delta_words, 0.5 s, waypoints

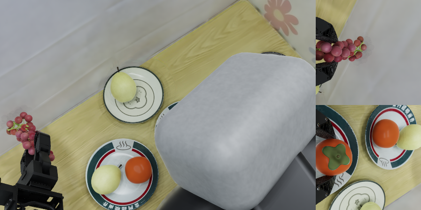R 49 1010 245, -56 83 -1, -29 -18 94, 70. L -294 865 199, -29 56 78, 57 -55 61, 36. Camera 1035, 0 95 32, 100 0 0

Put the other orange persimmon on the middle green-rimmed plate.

R up 2 away 2 tipaway 0 open 16 L right 0 tipaway 0 close 36
